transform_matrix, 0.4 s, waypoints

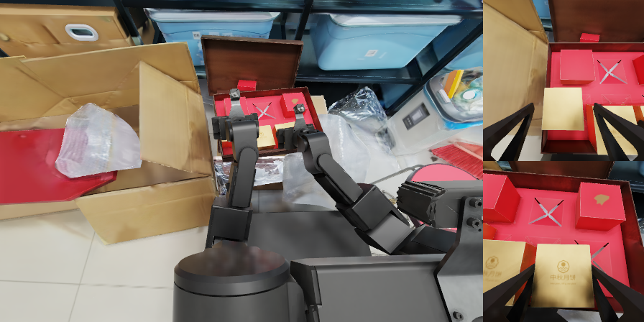R 442 8 436, 63 19 -75, 21 -97 -7, 80. L 444 205 499, 63 16 -76, 16 -98 -8, 93. Camera 69 194 1091, 38 -2 -93, -2 -100 2
right matrix: 0.749 0.213 0.628 0.442 0.116 -0.975 0.192 0.008 0.653 -0.071 -0.754 0.436; gripper: 0.080
left matrix: 0.757 0.163 0.632 0.444 0.075 -0.984 0.164 0.205 0.649 -0.077 -0.757 0.499; gripper: 0.093

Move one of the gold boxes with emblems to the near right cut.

right gripper: 0.077
left matrix: 0.753 0.162 0.637 0.444 0.076 -0.984 0.160 0.208 0.653 -0.072 -0.754 0.479; gripper: 0.094
